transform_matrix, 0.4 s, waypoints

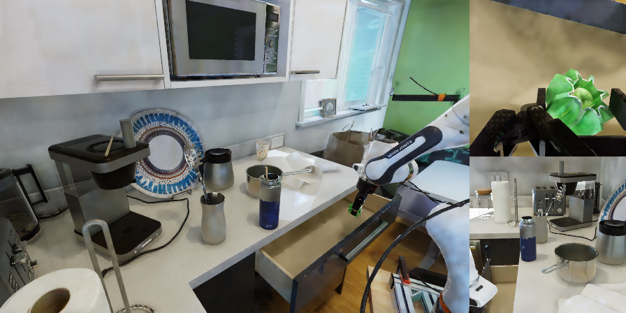R 213 -476 -46, 14 -6 -99, 26 97 -2, 64. Camera 324 543 550, 41 -84 -36, -90 -43 -1
matrix: -0.955 0.260 0.143 0.213 0.253 0.965 -0.063 -0.476 -0.155 -0.024 -0.988 -0.046; gripper: 0.064

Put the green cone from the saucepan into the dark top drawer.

matrix: -0.941 0.295 0.166 0.220 0.291 0.956 -0.051 -0.470 -0.173 0.000 -0.985 -0.106; gripper: 0.024
